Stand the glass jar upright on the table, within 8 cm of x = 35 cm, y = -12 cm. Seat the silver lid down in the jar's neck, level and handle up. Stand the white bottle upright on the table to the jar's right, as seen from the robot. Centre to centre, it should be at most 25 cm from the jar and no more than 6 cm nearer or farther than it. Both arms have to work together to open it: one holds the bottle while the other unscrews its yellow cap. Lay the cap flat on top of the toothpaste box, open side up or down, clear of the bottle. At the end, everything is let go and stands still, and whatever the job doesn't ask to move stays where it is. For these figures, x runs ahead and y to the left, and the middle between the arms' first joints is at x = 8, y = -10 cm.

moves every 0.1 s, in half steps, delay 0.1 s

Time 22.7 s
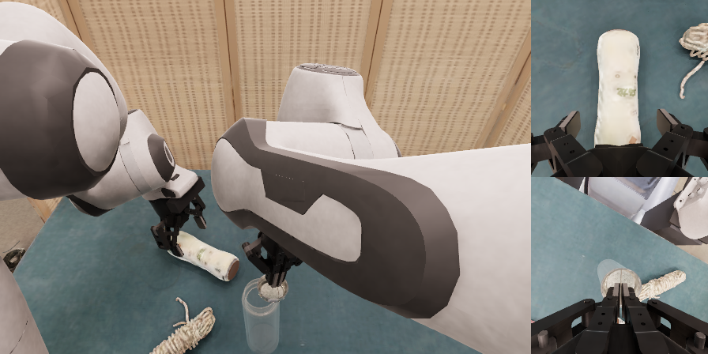C542 R499624327481597484410477463003e555525232 L454668380528594483454498411085e444530302

R484506507 L500470496504506494500
R492504504 L500476496502504496500
L500482494
L500494494
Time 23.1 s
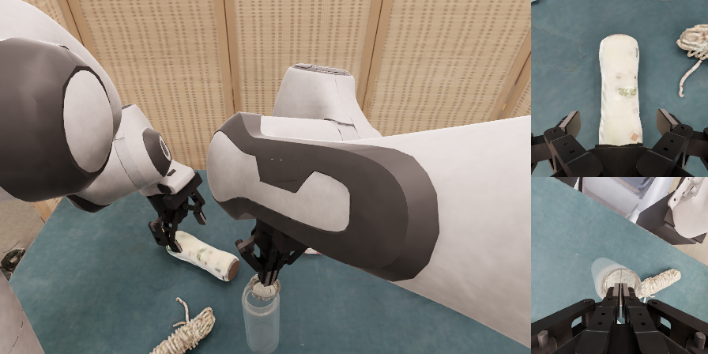C542 R497625328480596481410474464003e555524236 L454665380530594483452500412085e444529300

R506496500 L500502494
R506496500 L502508494
R506496500 L502508494
R508498500 L502506496
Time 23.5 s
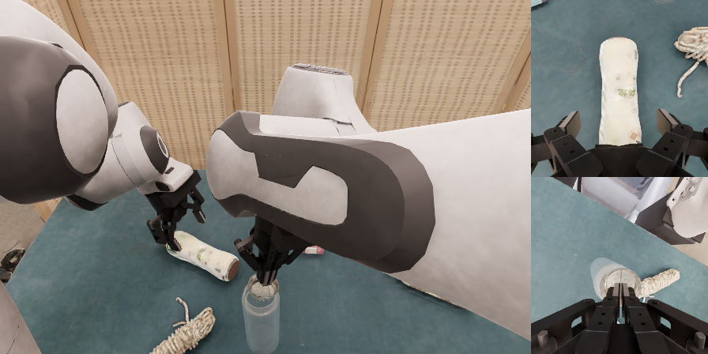C542 R497625328480596481410474464003e555524237 L454664380530594483452500412085e444529299

R508498498 L500504498
R508498498
R508498498
R508498498
R508498498 L498502504
R506498498 L498502504
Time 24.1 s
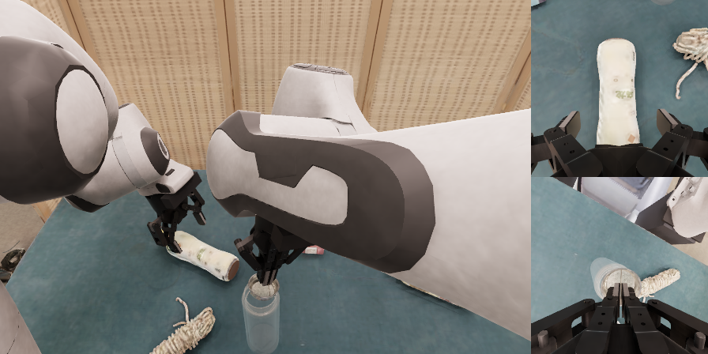C542 R497625328480596481410474464003e555524236 L454665379530594483452500412085e444529299

R506500498
R506500496
R506502496
R506504496
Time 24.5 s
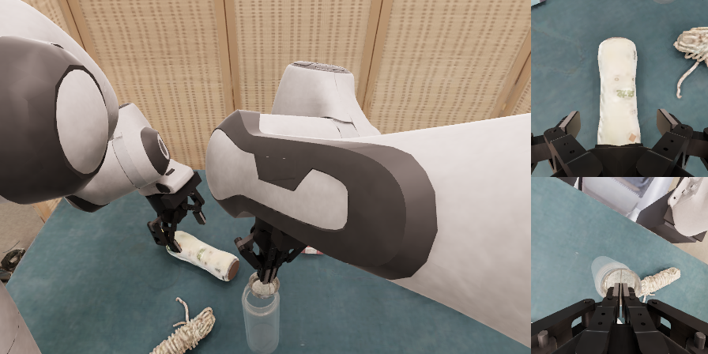C542 R497624328480596482410475464003e555524236 L454665379530594483452500412085e444529299

R504504496
hold
hold
hold
